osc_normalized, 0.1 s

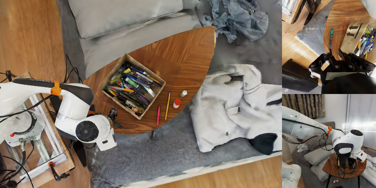R 387 -237 100, 18 7 -98, 78 60 19, 27. Camera 455 -373 1290, 8 16 -98, 88 -48 0

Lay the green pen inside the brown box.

[0.003, 0.005, -0.050, 0.000, 0.000, 0.000, 0.31]
